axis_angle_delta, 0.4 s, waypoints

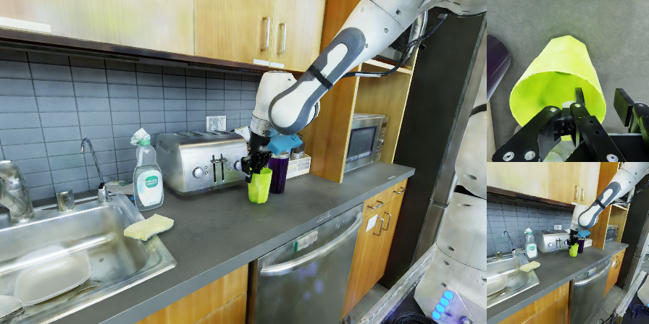R 539 121 223, 26 -1 -97, -19 98 -7, 36. Camera -28 616 494, 75 -60 -28, -62 -79 4

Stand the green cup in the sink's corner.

position: 0.0 -0.1 0.0; rotation: 0.55 -0.83 -0.09 0.3; gripper: 0.0
